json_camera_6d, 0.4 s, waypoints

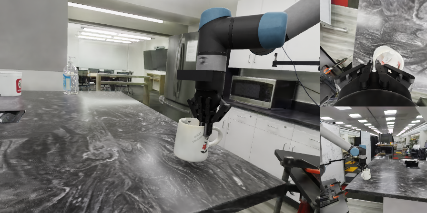R 125 61 533, -4 99 16, -64 -15 75, 7. Camera 283, 8 -98 -20
{"arm": {"position": [0.125, 0.061, 0.533], "rotation": [-0.768, 0.067, -0.637, -0.639, -0.149, 0.754], "gripper": 0.007}}

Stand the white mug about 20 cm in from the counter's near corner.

{"arm": {"position": [0.177, 0.061, 0.556], "rotation": [-0.256, 0.174, -0.951, -0.966, -0.071, 0.248], "gripper": 0.000}}
